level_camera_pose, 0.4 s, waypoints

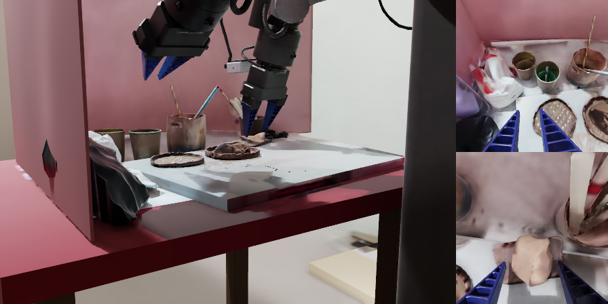R 59 168 1153, -28 93 24, 64 0 76, 62. L -126 33 901, -48 58 66, 81 0 59, 26. Camera 215, 0 18 98, 100 0 0
R515542538472593524564500576062 L468508475452558566581500559026

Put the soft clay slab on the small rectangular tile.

R522527536471593524564500577063
